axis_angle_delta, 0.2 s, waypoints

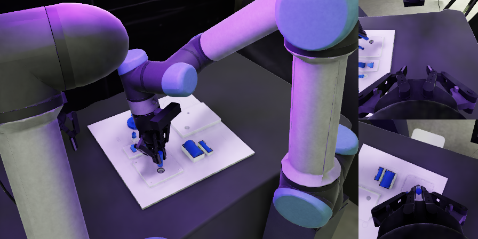R 330 6 75, -24 -6 -97, -27 96 1, 15. L 500 209 93, -47 6 -88, 12 99 0, 57. Camera -272 427 835, 59 -48 -65, -63 -77 0

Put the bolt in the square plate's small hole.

right position: -0.1 -0.1 -0.8; rotation: -0.48 0.84 -0.26 0.1; gripper: 0.0
left position: 0.0 0.0 0.0; gripper: 5.8
